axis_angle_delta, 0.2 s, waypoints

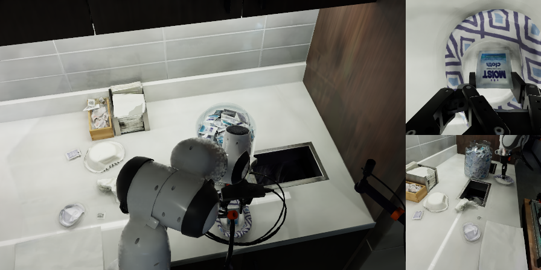R 346 -289 45, -25 3 -97, 0 100 3, 47. Camera -359 -95 1322, 63 -8 -77, -13 -99 0

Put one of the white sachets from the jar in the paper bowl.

position: 0.4 -0.6 -0.3; rotation: -0.88 0.45 -0.17 2.1; gripper: 0.7
